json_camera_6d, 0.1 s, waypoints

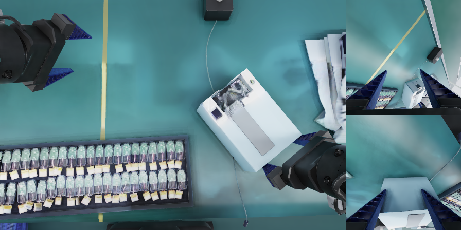R 232 84 644, -22 -1 98, -79 59 -17, 84. L -189 -122 578, 36 -23 90, 57 -72 -41, 82. Camera 699, 3 -16 -99
{"right": {"position": [0.232, 0.084, 0.644], "rotation": [0.578, 0.804, 0.138, -0.787, 0.594, -0.166], "gripper": 0.084}, "left": {"position": [-0.189, -0.122, 0.578], "rotation": [-0.741, -0.659, 0.129, 0.567, -0.717, -0.406], "gripper": 0.082}}

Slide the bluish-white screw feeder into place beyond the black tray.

{"right": {"position": [0.225, 0.064, 0.637], "rotation": [0.616, 0.769, 0.173, -0.752, 0.639, -0.163], "gripper": 0.084}, "left": {"position": [-0.189, -0.121, 0.577], "rotation": [-0.737, -0.663, 0.127, 0.569, -0.711, -0.414], "gripper": 0.083}}
